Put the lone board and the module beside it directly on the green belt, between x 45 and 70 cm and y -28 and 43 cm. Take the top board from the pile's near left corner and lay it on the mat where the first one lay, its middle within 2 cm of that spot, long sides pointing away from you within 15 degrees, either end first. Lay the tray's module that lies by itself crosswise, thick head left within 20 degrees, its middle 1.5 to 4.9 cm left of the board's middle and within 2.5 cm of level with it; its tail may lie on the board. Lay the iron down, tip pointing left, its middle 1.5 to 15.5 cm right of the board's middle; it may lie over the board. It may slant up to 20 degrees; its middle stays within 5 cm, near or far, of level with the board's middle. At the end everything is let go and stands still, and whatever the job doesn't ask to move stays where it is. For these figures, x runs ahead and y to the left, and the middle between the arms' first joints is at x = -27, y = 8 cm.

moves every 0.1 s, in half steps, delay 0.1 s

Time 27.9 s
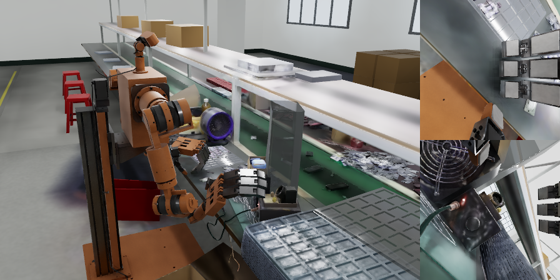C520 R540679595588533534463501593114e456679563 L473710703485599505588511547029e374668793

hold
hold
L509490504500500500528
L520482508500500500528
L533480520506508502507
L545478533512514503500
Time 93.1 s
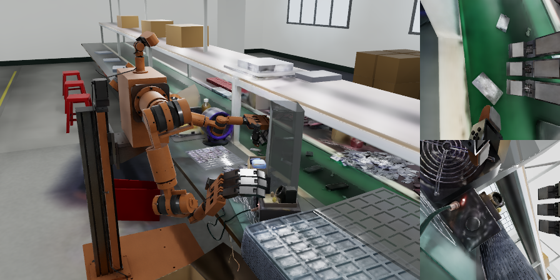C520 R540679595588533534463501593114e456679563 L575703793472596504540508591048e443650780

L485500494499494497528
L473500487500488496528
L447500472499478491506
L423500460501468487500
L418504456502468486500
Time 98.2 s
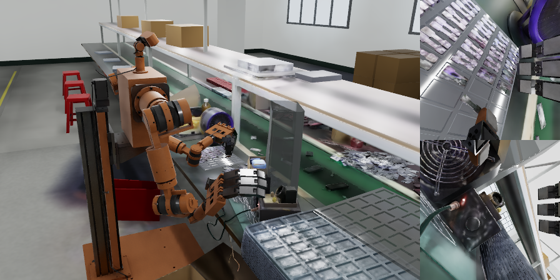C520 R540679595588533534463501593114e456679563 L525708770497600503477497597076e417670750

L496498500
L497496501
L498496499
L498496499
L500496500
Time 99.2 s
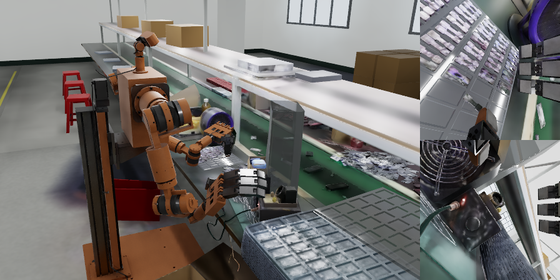C520 R540679595588533534463501593114e456679563 L523707768497600503477497597076e417670751

L500500489
L503498488
L500502494
L501504498
L504504501
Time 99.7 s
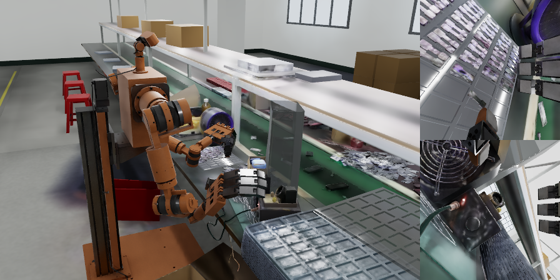C520 R540679595588533534463501593114e456679563 L523708767496600503477497597076e418670750

L508502501
L508492501
L506486500
L504492500
Le506498511
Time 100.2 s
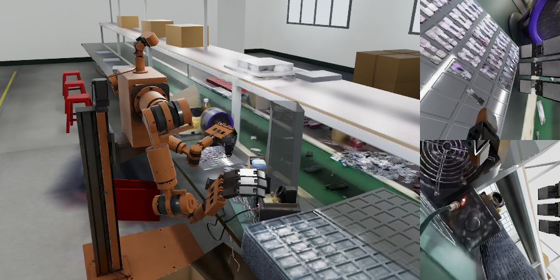C520 R540679595588533534463501593114e456679563 L525707766496600503477496597076e419669750

Le504498510
hold
hold
hold
L497500507500494500500
L494502515501490498500
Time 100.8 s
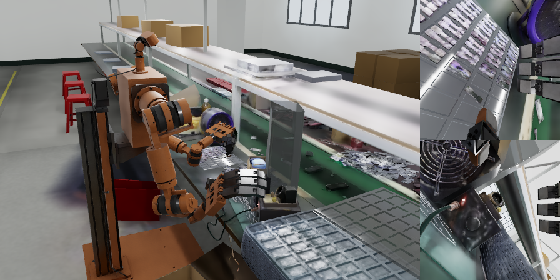C520 R540679595588533534463501593114e456679563 L525706766497600503477497597076e420669750

L493504517501488498500
L493504519500488500500
L498502510500494500500
hold
hold
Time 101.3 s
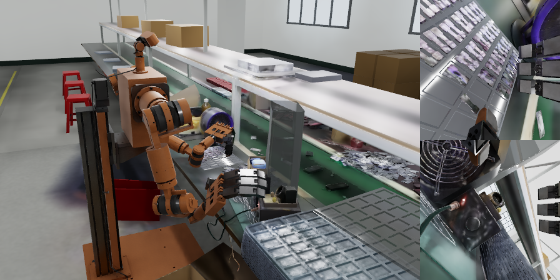C520 R540679595588533534463501593114e456679563 L523708770497600503469496595076e422668748

hold
hold
L502500501
L504502501
L504504501
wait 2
L500502500
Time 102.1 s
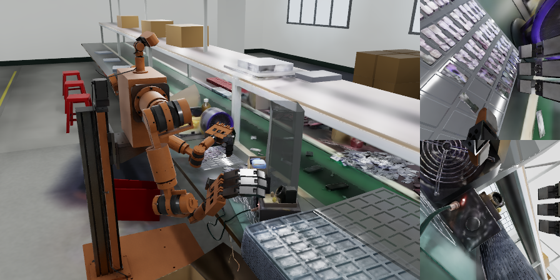C520 R540679595588533534463501593114e456679563 L524708770497600503469496595076e423667748

L500504500
hold
L500502500e510496508
L500504500e510496508
hold
hold
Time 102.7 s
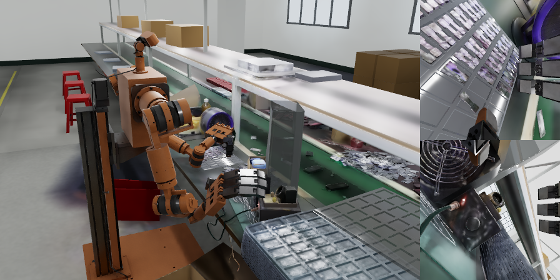C520 R540679595588533534463501593114e456679563 L524708770497600503469496595076e424667749

L500504500
L500504500
L500500500
hold
hold
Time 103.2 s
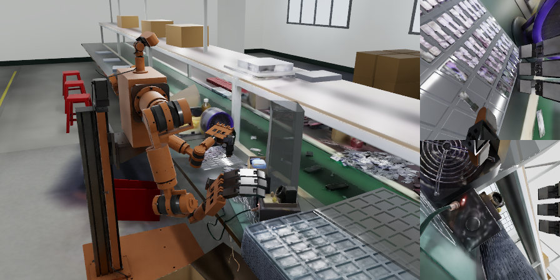C520 R540679595588533534463501593114e456679563 L525709770498600503469497595076e424667749

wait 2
L500496500
L496498499
L494500500
L494500500
L493500497
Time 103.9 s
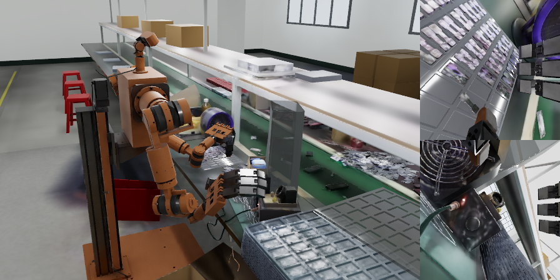C520 R540679595588533534463501593114e456679563 L524708770497600503468496595076e424667749

L493500497
L494500500
hold
hold
hold
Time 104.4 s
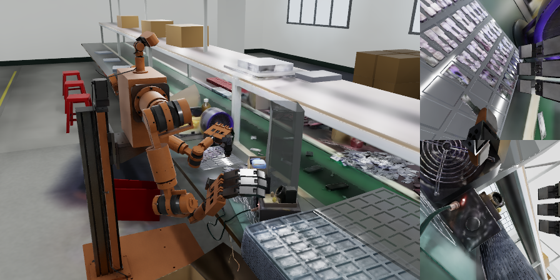C520 R540679595588533534463501593114e456679563 L522708770497600503468497595076e422668750

hold
L501500498
L500502500
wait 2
L500500500
L498498499
L498496499
L498496499
L498496499
L500494500
Le504498510
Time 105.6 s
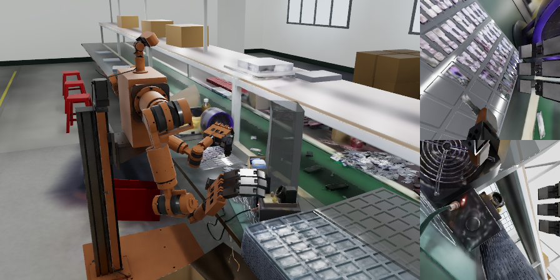C520 R540679595588533534463501593114e456679563 L522707770497600503468497595076e422668750

Le504498510
hold
hold
hold
hold
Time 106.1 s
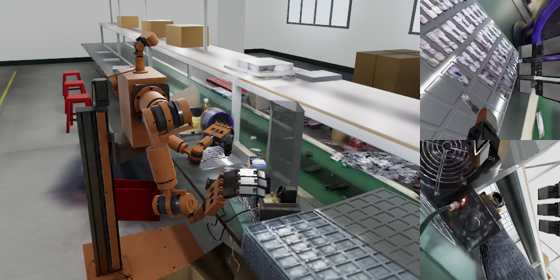C520 R540679595588533534463501593114e456679563 L522707770497600503468497595076e423668751

L495498485501500507500
L492498471503500514500
L493496465503498514500
L493496463503498514500
L496498479503500508500
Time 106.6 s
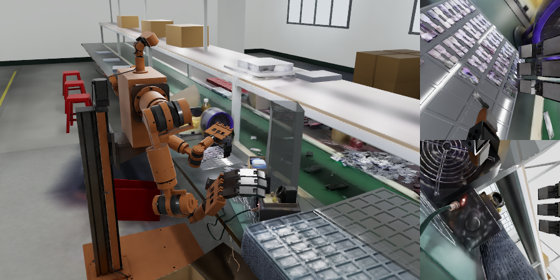C520 R540679595588533534463501593114e456679563 L520707764487599505468491594076e424666747

L500498494
hold
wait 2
L500502500504500501500
L501504503507500503500
hold
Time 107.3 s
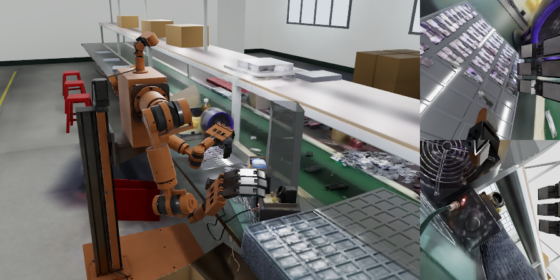C520 R540679595588533534463501593114e456679563 L520707763484598508469487594076e426665744

L502502501
hold
L500504500
hold
L500502500
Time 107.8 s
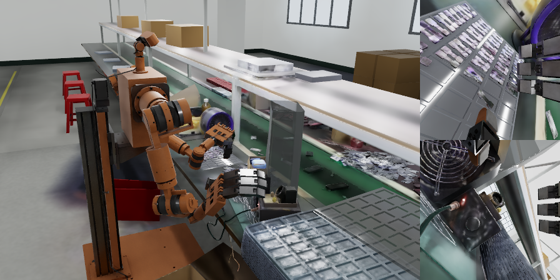C520 R540679595588533534463501593114e456679563 L520708763483598509469486594076e426665744

L500504500
hold
L500502500
L500504500e508496507
L500504500e510496508
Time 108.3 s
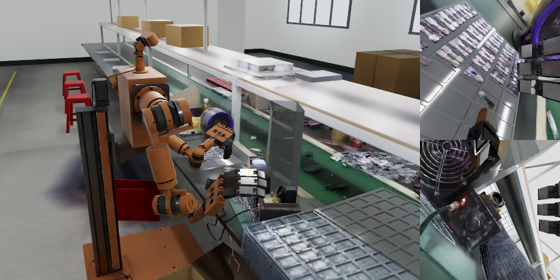C520 R540679595588533534463501593114e456679563 L520708763484598509469486594076e426664744

L502502501
L500502500
L500500500
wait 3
L502500501
L504498501
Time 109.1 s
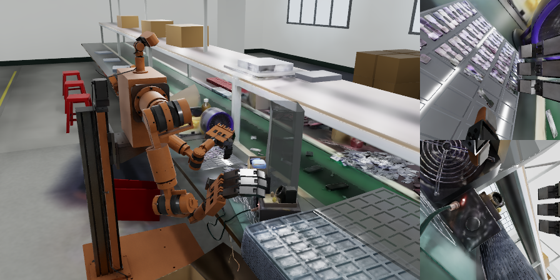C520 R540679595588533534463501593114e456679563 L520708763484598509469486594076e428664744

L509498506500502500500
L512500507
L514500508500504500500
L516498509
L514500508
